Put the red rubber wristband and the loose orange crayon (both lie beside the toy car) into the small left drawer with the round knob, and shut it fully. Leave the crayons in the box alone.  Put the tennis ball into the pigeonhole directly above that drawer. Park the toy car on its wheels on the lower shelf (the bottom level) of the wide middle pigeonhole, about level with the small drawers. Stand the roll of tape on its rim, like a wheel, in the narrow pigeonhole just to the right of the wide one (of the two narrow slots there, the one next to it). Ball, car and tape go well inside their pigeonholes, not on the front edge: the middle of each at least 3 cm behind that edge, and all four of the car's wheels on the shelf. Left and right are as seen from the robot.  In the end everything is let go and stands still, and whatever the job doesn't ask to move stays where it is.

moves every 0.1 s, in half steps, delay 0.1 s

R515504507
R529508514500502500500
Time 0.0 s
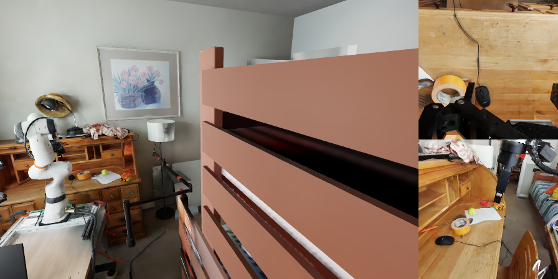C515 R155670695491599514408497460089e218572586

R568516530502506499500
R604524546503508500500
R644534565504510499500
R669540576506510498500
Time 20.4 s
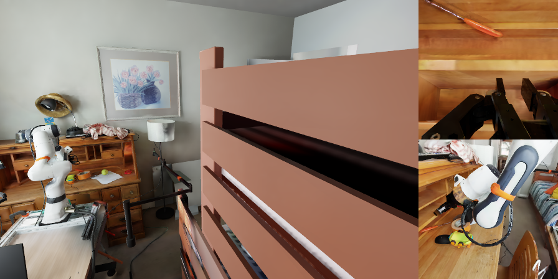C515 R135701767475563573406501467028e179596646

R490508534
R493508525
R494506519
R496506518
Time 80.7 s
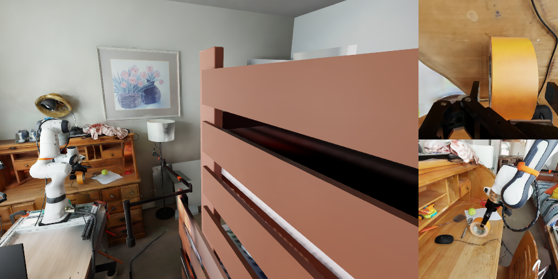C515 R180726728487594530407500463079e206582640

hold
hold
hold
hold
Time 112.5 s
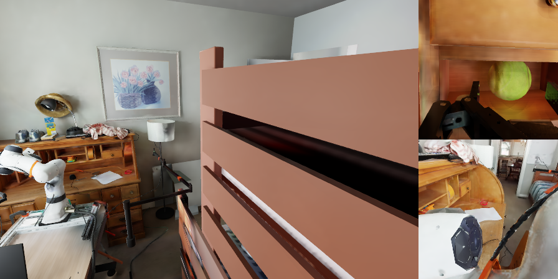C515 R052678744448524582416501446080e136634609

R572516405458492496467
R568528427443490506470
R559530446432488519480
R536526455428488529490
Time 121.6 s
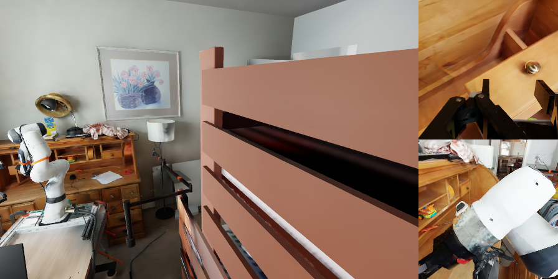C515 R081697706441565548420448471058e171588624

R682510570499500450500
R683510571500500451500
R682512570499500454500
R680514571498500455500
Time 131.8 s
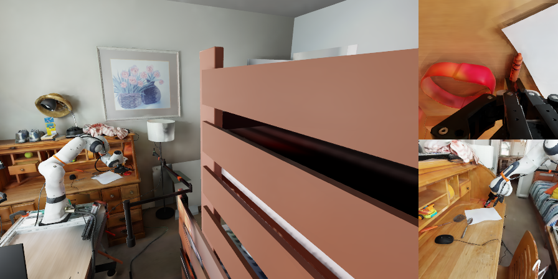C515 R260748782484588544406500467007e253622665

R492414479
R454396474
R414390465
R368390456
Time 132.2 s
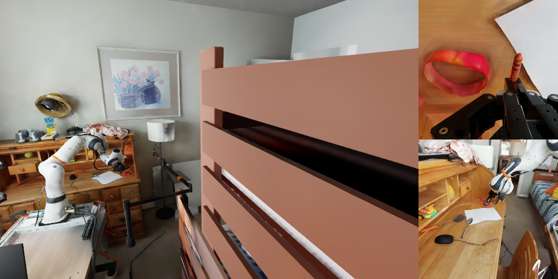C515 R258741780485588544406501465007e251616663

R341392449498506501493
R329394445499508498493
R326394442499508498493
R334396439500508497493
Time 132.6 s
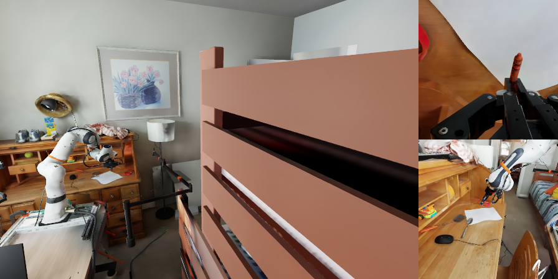C515 R233729775483589543407500464007e240603659

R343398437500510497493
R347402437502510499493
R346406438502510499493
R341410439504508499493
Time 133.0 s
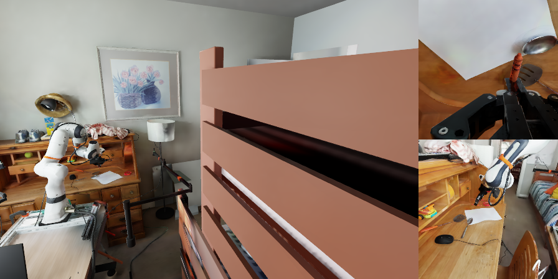C515 R206718767484589542407500464007e224591652

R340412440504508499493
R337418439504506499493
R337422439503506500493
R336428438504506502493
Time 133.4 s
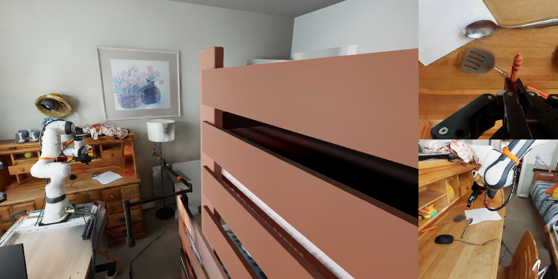C515 R180708759485589543406501465007e209584644

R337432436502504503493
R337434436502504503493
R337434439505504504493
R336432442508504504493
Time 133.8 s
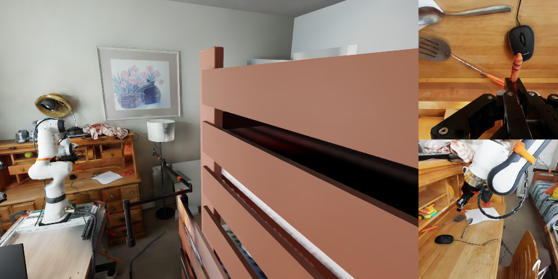C515 R153700749484588544407501464007e200581636

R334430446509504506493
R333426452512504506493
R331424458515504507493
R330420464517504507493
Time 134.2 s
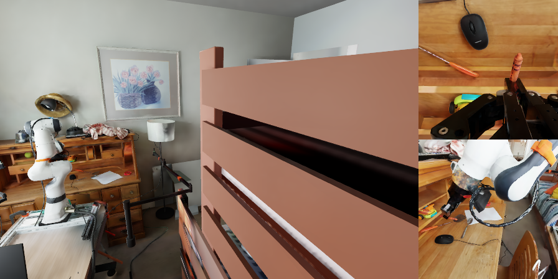C515 R127693739481586548407501463007e194580630

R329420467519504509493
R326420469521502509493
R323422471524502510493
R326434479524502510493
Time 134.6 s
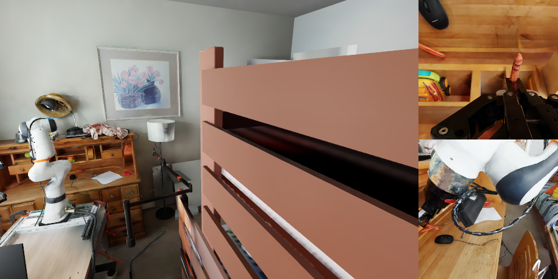C515 R101683730477580555408500461007e189580625

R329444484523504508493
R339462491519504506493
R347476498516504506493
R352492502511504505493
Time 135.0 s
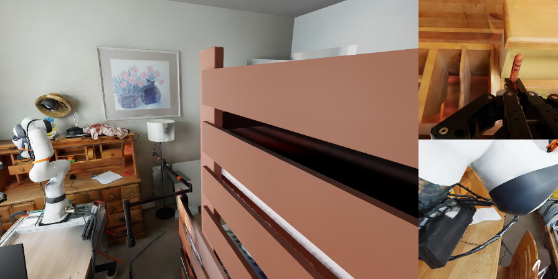C515 R076676723473574562408500460007e179584623

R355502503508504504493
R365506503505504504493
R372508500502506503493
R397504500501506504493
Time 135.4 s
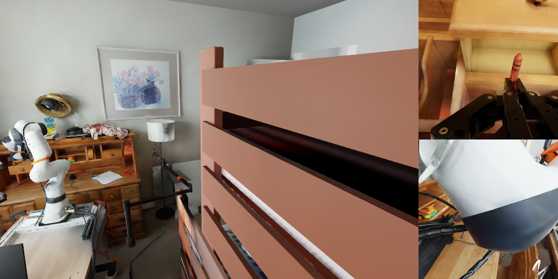C515 R062677722473571565408502460007e170589624

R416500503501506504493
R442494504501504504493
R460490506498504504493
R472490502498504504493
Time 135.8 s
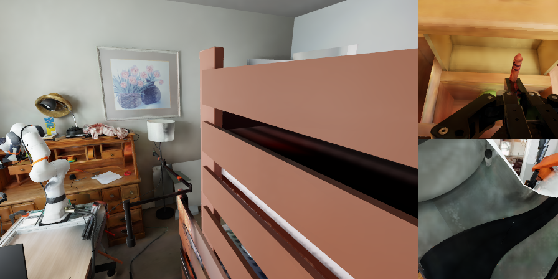C515 R053679722473571566408502460007e164594625

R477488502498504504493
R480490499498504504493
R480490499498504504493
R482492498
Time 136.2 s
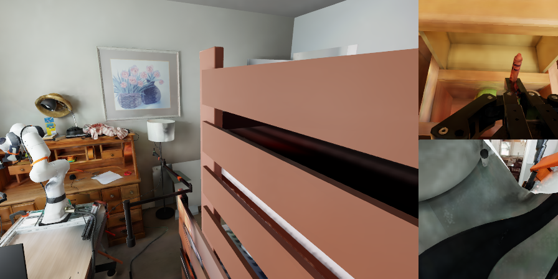C515 R051678722473570566408501461007e163595625

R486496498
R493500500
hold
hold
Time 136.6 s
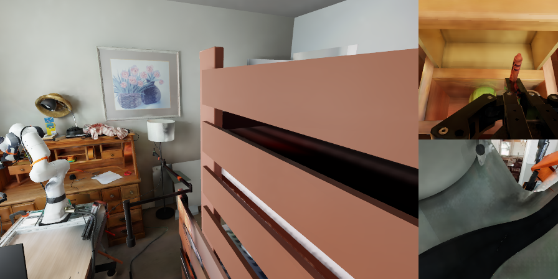C515 R049678722473570566407500462007e162596625

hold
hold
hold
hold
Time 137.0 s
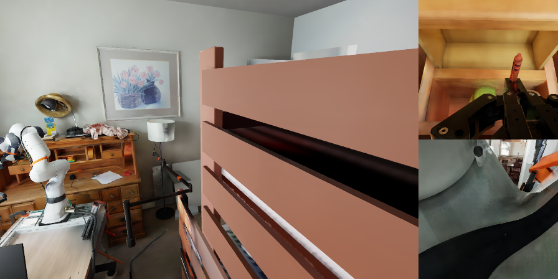C515 R049678722473571566407500463007e162596626

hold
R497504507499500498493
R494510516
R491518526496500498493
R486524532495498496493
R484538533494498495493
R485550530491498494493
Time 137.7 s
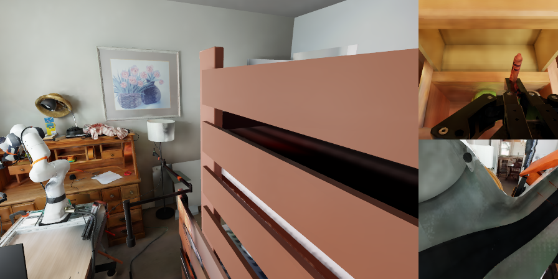C515 R049680725474572564407499463007e161598628

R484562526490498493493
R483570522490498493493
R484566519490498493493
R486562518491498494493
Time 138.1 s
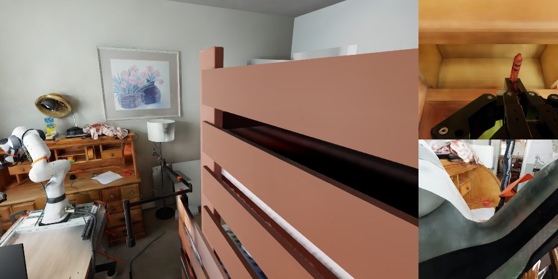C515 R048689728476577559407499463007e158604633

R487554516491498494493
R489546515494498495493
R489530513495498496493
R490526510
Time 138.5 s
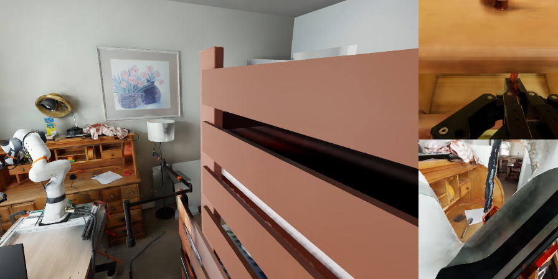C515 R047698730477580555407499463007e156609636

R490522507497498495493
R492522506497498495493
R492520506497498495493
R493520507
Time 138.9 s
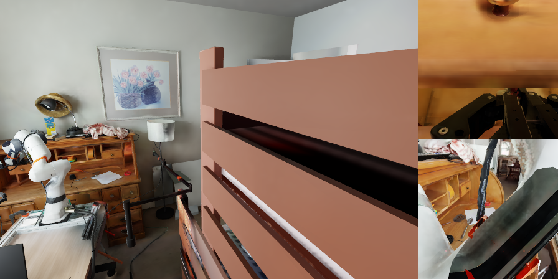C515 R046701731478582554407499464007e155612638

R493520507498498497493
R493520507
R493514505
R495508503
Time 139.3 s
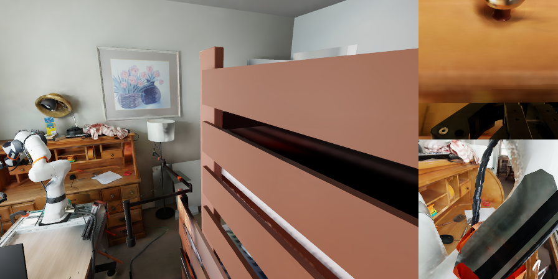C515 R046704731479582552407499464007e155614639

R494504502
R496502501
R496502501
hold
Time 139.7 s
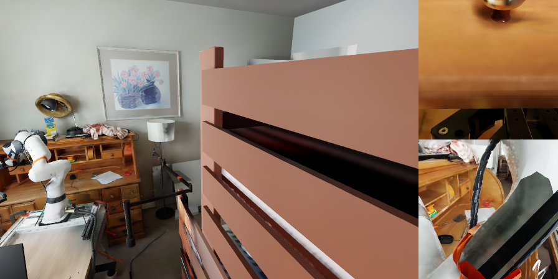C515 R046705732479582552407499464007e154615639

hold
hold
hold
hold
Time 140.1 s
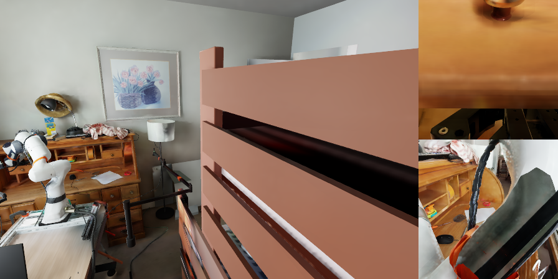C515 R045705732479583552407500463007e154616639

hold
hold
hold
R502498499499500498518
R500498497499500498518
